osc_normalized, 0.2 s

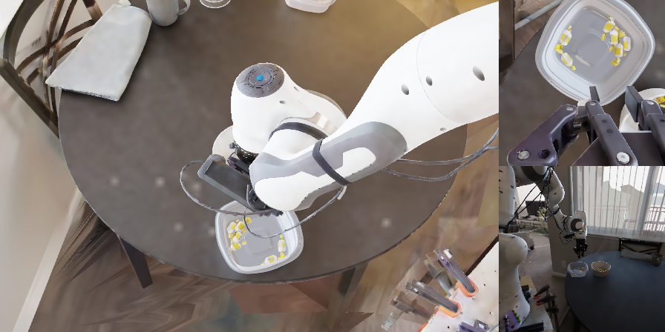R 514 214 168, -1 -1 -100, 98 17 -1, 33. Camera 163 580 1082, 38 -37 -85, -69 -72 0

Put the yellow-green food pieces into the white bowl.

[-0.045, 0.003, -0.088, -0.030, 0.063, 0.147, 0.46]
